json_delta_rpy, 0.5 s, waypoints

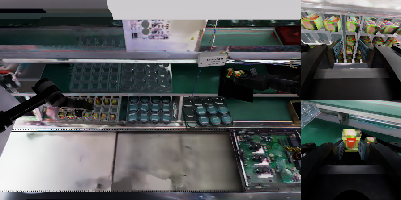R 670 -490 262, 70 26 -67, 35 -94 0, 31. L 588 297 85, 42 2 -91, -3 100 1, 41. Camera 58 -63 1016, 53 0 -85, 0 -100 0

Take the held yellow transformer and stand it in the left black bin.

{"right": {"position": {"x": 10.0, "y": 5.0, "z": -25.0}, "rotation": {"roll": 0.2, "pitch": -0.1, "yaw": -0.1}, "grip": 0.34}, "left": {"position": {"x": 4.0, "y": 0.0, "z": -10.0}, "rotation": {"roll": -0.1, "pitch": 0.0, "yaw": -0.2}, "grip": 0.51}}
